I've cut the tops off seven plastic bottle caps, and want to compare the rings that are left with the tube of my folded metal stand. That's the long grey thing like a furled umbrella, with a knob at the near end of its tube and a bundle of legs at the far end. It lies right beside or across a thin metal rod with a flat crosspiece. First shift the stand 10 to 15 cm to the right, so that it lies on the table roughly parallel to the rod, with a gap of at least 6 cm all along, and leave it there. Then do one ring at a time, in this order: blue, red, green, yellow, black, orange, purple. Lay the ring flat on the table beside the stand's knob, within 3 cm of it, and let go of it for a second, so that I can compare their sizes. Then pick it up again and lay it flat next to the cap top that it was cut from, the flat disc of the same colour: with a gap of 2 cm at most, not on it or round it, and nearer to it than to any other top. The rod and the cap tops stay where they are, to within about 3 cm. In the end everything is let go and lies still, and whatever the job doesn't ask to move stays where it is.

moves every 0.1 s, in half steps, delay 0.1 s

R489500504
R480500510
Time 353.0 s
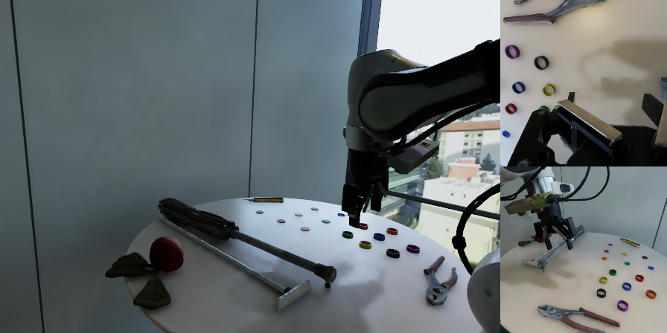C509 R566554398514597518425523438087e617478283

R443500527496498503500
R411498545494496504500
R375496561490496507500
R355498574489496506500
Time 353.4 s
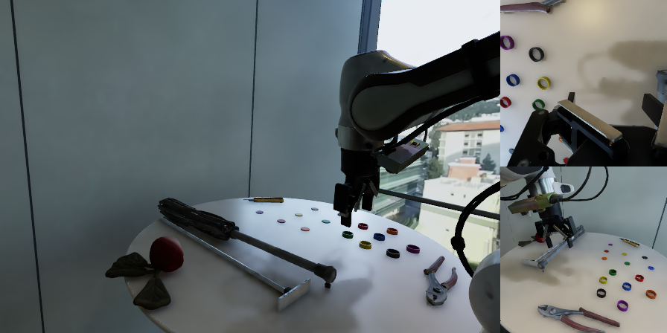C509 R558554401512598518427521435087e614474290

R343500581487498505500
R339502584487498505500
R339504586487498505500
R339504586487498505500
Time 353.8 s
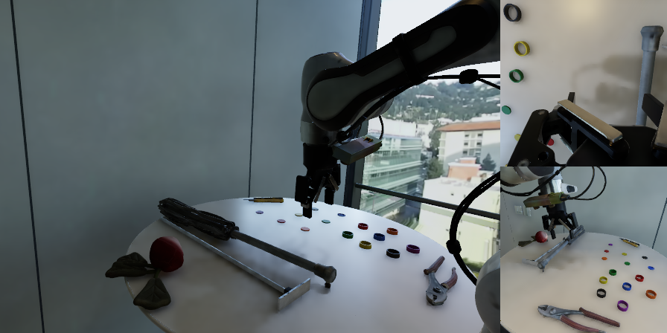C509 R536554411508599514429515432087e603465308

R339502586487498505500
R337500585488498508500
R337500585488498508500
R338500583488498508500
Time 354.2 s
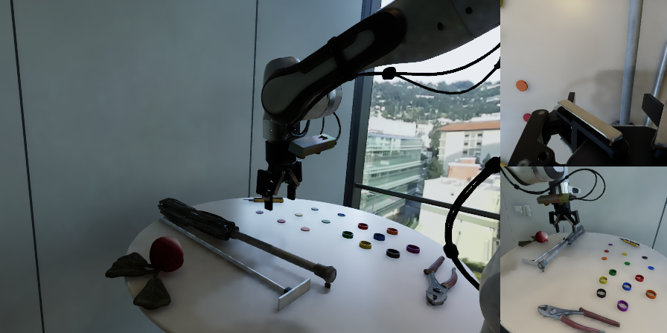C509 R514554422505600509430510429087e588462327

R340502582487496505500
R345504578485496504500
R362510568486496502500
R376514562488496503500
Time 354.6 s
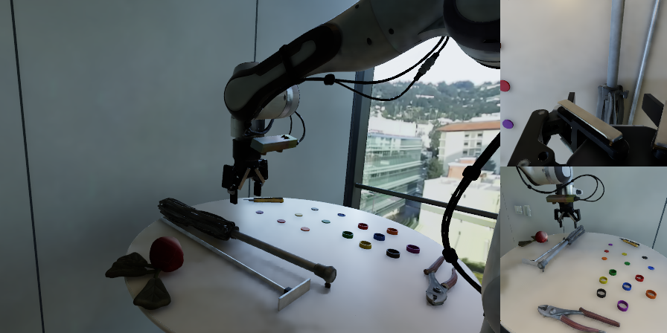C509 R493556433501600505432504427087e574466343

R410512546488496501500
R436506532490498502500
R464498516493498501500
R480490506493498501500
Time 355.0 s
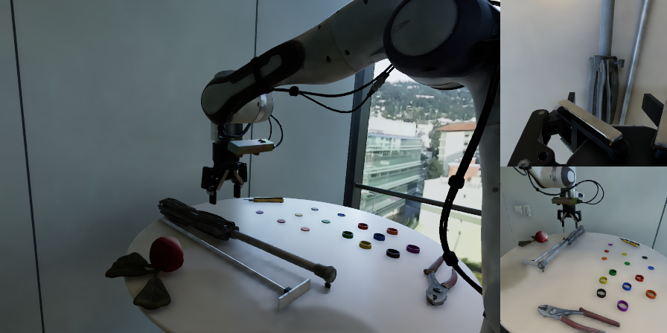C509 R482559439500600502432502427087e565471352

R490486498
R494486495
R495488496
R496490494
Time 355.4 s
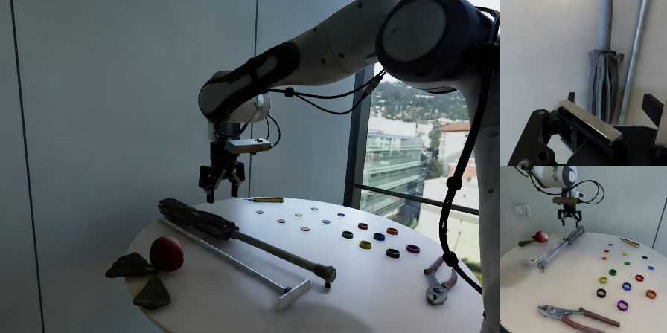C509 R481558439500600501432501427087e564472354

R497494496
R498496499
hold
hold
